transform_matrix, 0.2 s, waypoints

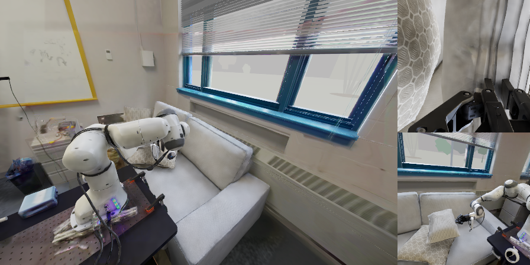R 488 454 323, 16 97 -17, 3 17 99, 14. Camera -13 -613 1000, 63 64 -44, 73 -69 4
matrix: -0.986 0.026 0.165 0.488 0.166 0.170 0.971 0.454 -0.003 0.985 -0.172 0.323; gripper: 0.014

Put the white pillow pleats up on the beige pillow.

matrix: -0.972 0.030 0.232 0.488 0.234 0.102 0.967 0.504 0.006 0.994 -0.106 0.291; gripper: 0.000
